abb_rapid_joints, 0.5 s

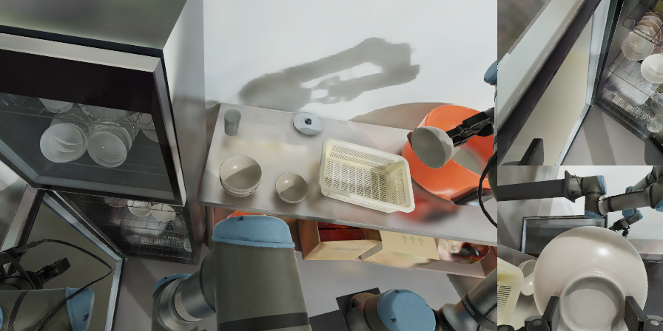R joints -128 -120 -54 -159 133 109, 402 -557 402, -10 94 -33, -4 32 94, 60. L joints -6 -68 -141 -45 64 59, 288 619 173, 49 19 -85, 36 -93 0, 88. Camera 46 195 939, 53 -20 -82, -21 -97 10
T_ROB_R: MoveAbsJ [-128.4,-119.9,-53.6,-158.6,133.2,108.6], vmax, fine, tool0;
T_ROB_R: g_MoveTo 59.7;
T_ROB_L: MoveAbsJ [-5.6,-68.3,-140.7,-45.2,63.6,59.0], vmax, fine, tool0;
T_ROB_L: g_MoveTo 87.6;

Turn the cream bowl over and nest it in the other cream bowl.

T_ROB_R: MoveAbsJ [-128.7,-119.7,-53.5,-158.7,133.3,109.4], vmax, fine, tool0;
T_ROB_R: g_MoveTo 19.8;
T_ROB_L: MoveAbsJ [-7.7,-67.3,-141.3,-44.6,64.3,56.9], vmax, fine, tool0;
